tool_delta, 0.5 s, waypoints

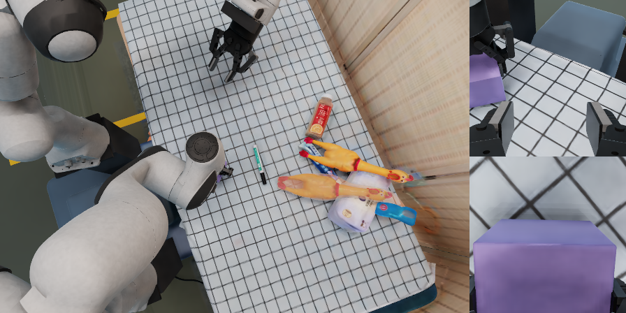R -65 880 108, 0 100 -1, -92 0 38, 66. L -32 693 353, -51 57 -65, -78 0 62, 46. Camera 936, 1 99 16, 100 -1 0

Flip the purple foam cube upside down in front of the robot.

R499500501500500500460 L502501500500500500500
